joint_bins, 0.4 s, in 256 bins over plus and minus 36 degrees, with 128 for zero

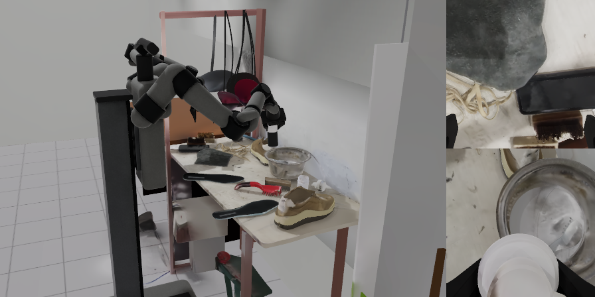R joints -45 25 -40 -105 7 59 -49, 537 29 248, 27 52 -81, 95 -29 13, 46. L joints -23 104 -27 -116 -7 -23 -64, 357 406 200, 0 0 -100, -87 49 0, 89. Camera -363 -1632 837, 35 87 -34, 93 -37 0

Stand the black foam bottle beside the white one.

154 97 204 201 128 156 195 1 128 128 128 128 128 128 128 253
